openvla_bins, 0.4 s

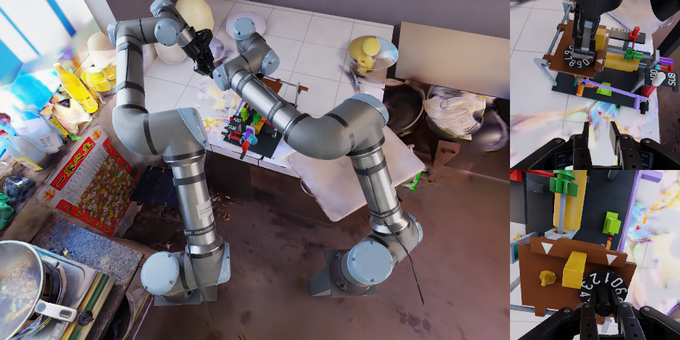R -10 -394 1201, 8 23 97, -97 -20 13, 23. L -176 -410 1163, 48 50 72, -23 87 -44, 30. Camera 1068, -2 -47 -89

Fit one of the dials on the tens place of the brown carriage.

128 130 131 128 128 128 0 128 128 128 128 128 128 86
